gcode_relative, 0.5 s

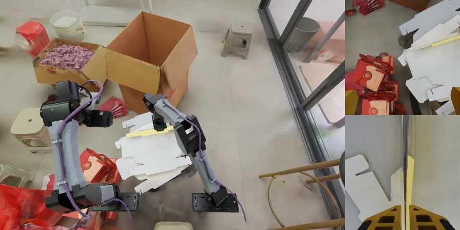R 373 39 539, -2 -1 -100, -98 -20 2, 3. L 269 274 808, 45 -3 -89, -7 -100 0, 92. Camera -113 -43 1435, 54 1 -84, 1 -100 -1

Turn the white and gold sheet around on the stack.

T1 G91 G1 X0.3 Y-0.2 Z-0.1 A0.1 B-0.3 C-0.3 S18.4
T2 G91 G1 X0.0 Y0.0 Z0.0 A0.0 B0.0 C0.0 S92.8
